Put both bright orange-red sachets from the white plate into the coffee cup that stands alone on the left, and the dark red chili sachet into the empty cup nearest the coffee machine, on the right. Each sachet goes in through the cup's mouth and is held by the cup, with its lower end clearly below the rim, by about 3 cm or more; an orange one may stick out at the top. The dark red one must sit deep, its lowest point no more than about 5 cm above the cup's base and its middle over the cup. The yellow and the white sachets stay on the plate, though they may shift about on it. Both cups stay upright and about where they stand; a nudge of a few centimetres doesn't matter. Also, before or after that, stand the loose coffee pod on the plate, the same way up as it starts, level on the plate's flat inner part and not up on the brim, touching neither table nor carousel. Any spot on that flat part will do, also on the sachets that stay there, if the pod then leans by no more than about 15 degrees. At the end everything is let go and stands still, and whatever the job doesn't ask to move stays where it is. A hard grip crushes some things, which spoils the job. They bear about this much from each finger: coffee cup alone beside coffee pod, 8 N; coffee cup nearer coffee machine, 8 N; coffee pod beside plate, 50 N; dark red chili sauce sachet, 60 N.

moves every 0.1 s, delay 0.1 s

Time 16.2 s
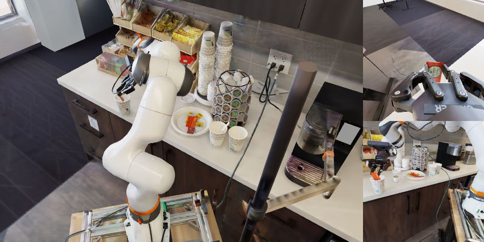C542 R411718549423559475472504596041e480630456

R503520499504499497490
R502520499504499497490
R503521499504499497490
R503521499504499497490
R503519499504499497490
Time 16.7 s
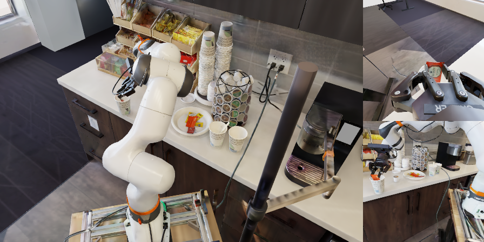C542 R411722549423559475472504596041e480632457

R503516499504499497490
R503513500505499497490
R503512500505499496490
R503511500505499496490
R502509498503499497490
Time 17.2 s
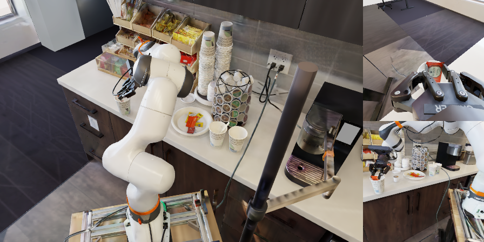C542 R411725549423560476472502596041e480633458

R502505496502499497490
R503501496
R503498497
R503497498
R502498498
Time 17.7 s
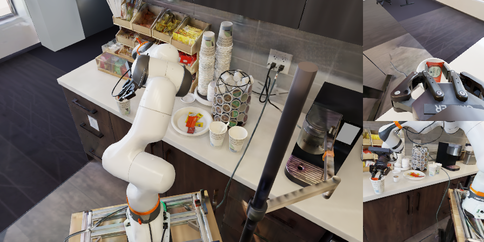C542 R411727549425562477471501596041e479632458

hold
hold
hold
hold
hold
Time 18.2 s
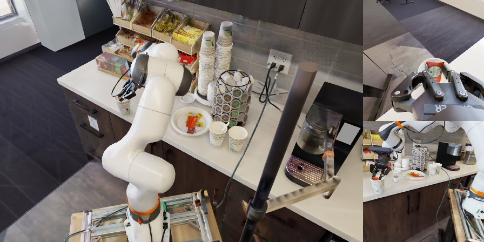C542 R412726548426563477471501596041e479631457

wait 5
R499500501500500501514
R499500501500500501506
R499500501500500501506
hold
hold
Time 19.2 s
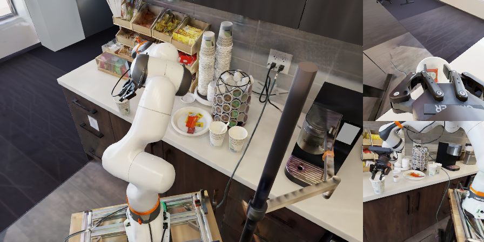C542 R412726548426563477471501596047e479631457

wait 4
R499499502
R499499502
R499498502
R500498502
R499498502
R499499501
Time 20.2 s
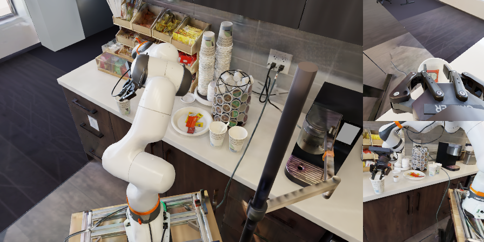C542 R412727548425562477471501596047e479631457

hold
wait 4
R506478501501499499500
R513456501501497497500
R527456498503493493500
R541463492505489489500
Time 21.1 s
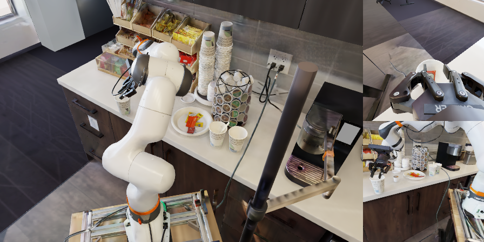C542 R412721550425562477470498595047e479631457

R542477488505489487500
R546492485505487487500
R549503484505486486500
R549507485505486487500
R551508485506486487500
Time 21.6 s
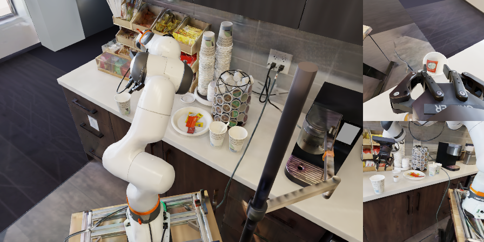C542 R428715549437573474456494590047e480626453

R552506485506485487500
R552504484506485487500
R553502484506485488500
R555502484506485488500
R556502484506484488500
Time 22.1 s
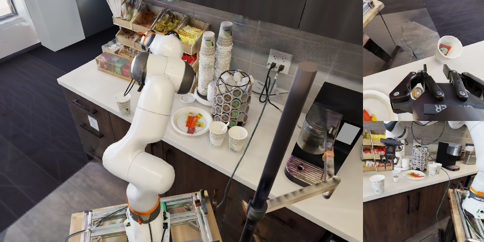C542 R443719548448581472443492582047e481626452

R557502483505484489500
R556502482504484490500
R556502482504484491500
R541499485502488493500
R541499484501488493500
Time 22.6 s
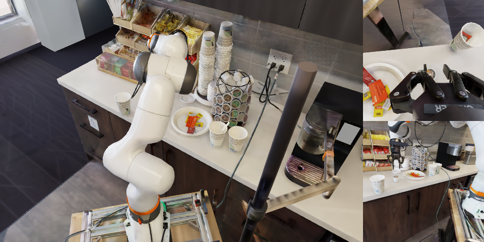C542 R462722545461587471429491570047e483625451

R544500484501487493500
R550501484502485492500
R540498486501488493500
R541500487500488494500
R543503487500487494500
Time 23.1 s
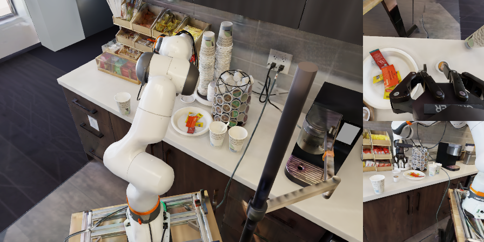C542 R476725543469590470419492558047e485625450

R548507487500485494500
R538505489499489495500
R538509490498488495500
R540514491498487495500
R542517492498486495500
